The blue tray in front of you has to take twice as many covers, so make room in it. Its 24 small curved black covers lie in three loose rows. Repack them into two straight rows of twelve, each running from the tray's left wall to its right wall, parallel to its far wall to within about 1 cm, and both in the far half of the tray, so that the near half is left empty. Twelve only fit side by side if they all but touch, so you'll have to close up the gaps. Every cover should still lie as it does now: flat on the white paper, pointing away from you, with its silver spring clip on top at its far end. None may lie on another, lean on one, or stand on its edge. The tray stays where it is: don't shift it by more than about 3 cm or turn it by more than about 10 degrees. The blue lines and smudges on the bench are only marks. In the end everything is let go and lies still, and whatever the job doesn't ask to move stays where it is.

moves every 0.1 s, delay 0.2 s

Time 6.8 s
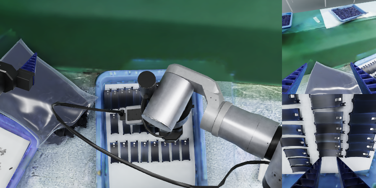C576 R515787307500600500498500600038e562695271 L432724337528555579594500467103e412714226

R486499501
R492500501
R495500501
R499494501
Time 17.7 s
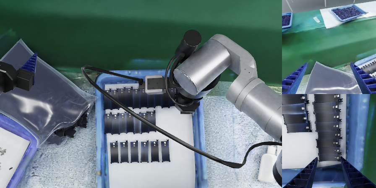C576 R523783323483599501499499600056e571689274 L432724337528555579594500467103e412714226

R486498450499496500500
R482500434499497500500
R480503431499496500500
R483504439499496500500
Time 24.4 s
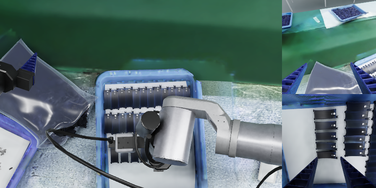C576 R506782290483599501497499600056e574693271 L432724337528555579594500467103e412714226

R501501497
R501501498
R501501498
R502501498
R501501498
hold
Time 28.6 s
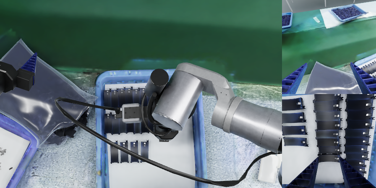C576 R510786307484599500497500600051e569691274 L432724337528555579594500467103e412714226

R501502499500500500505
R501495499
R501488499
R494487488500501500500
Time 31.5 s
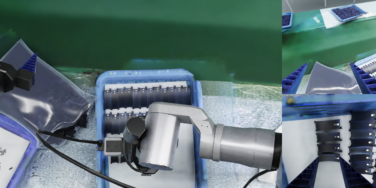C576 R500786288484599500501500600051e568695271 L432724337528555579594500467103e412714226

R507486514
R517489525501499500500
R529495539501499500500
R534500547501498501500
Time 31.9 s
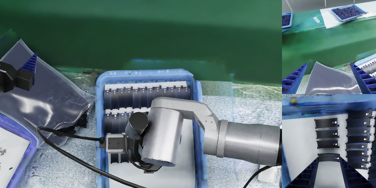C576 R505782294484599499499501600051e571692272 L432724337528555579594500467103e412714226

R528501538
R516500523500500500500
R504500510
R501499506
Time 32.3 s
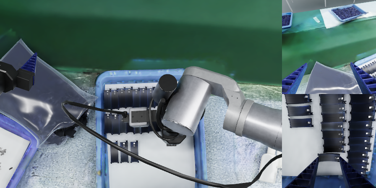C576 R515783305484599499496501600051e575690273 L432724337528555579594500467103e412714226

R498498502
R498498501
R498498502
R498499502
R498499501
hold
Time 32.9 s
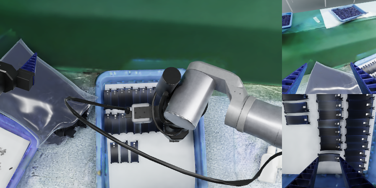C576 R515783307484599499497500600051e574689273 L432724337528555579594500467103e412714226

hold
R500505501
R501510501
R502511499
R501509498
R499505499
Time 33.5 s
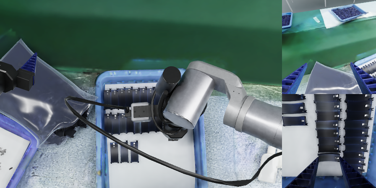C576 R515785307483599499497500600051e573690273 L432724337528555579594500467103e412714226

R500503499
R500502498500501499514
R501502499500501499505
R501495498
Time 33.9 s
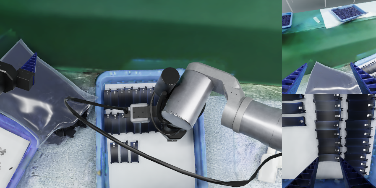C576 R514786307483599500498500600057e573690273 L432724337528555579594500467103e412714226

R501488499
R493487493
R485491486
R472496474
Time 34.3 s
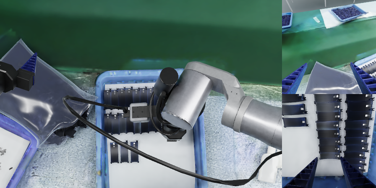C576 R512782305484599500498500600056e572690274 L432724337528555579594500467103e412714226

R462499465500498500500
R461502464
R467504468
R480504478
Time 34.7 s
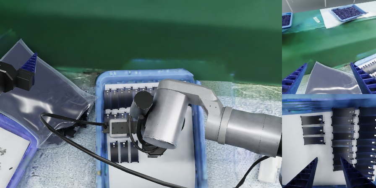C576 R499782295483599500497500600056e567692273 L432724337528555579594500467103e412714226

R490503486
R498502495
R500502496
R502501498
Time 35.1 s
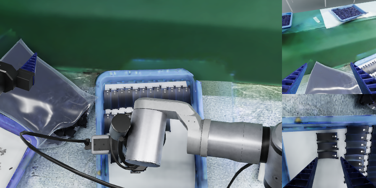C576 R493782289483599500497500600056e562694273 L432724337528555579594500467103e412714226

R502501498
R502501499
R502502499
R501501499
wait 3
R501507500
R501513500
R500511499
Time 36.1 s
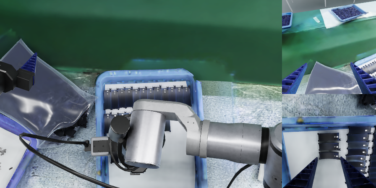C576 R493784288484599500497500600056e562694272 L432724337528555579594500467103e412714226

R499507499
R499503500501499500488
R499501500500499500488
R498500499500500501493
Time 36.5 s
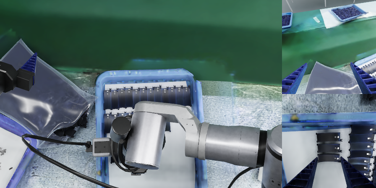C576 R494787288484599500496500600051e561696271 L432724337528555579594500467103e412714226

R498499500500500501494
R499493499500500501494
R499486500500500500504
R508486508
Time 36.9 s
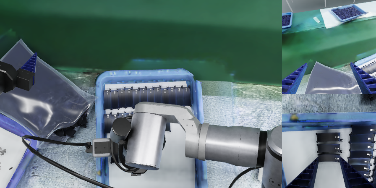C576 R494786288484599500497500600051e563695272 L432724337528555579594500467103e412714226

R517489515
R535494527
R544496535
R546500537
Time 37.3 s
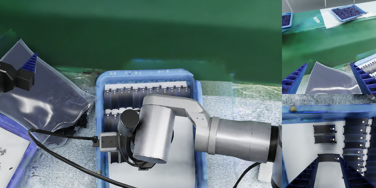C576 R502782293484599499495500600051e568692273 L432724337528555579594500467103e412714226

R540502532
R526502521
R515502512
R504501504
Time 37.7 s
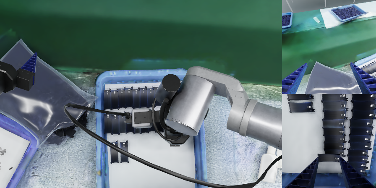C576 R519783306484599500496500600051e577689273 L432724337528555579594500467103e412714226

R502500502
hold
hold
hold
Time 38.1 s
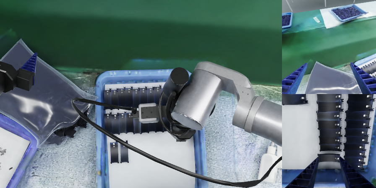C576 R519783307484599500496500600051e578689273 L432724337528555579594500467103e412714226

hold
R501505500
R502510500
R501510499
R500508499
R498504500
R498502500
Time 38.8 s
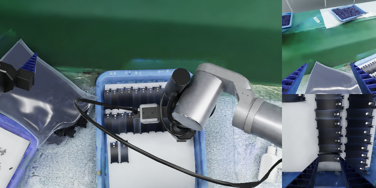C576 R520786307484599500497499600051e577690272 L432724337528555579594500467103e412714226

R498501500500500500514
R499501500500500500505
R499494500
R499487500
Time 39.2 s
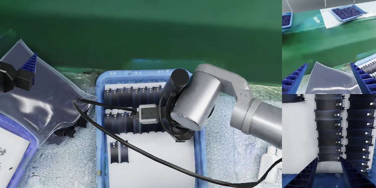C576 R519787307484599500497500600059e577690272 L432724337528555579594500467103e412714226

R488486494
R476489487
R454494474
R441497467
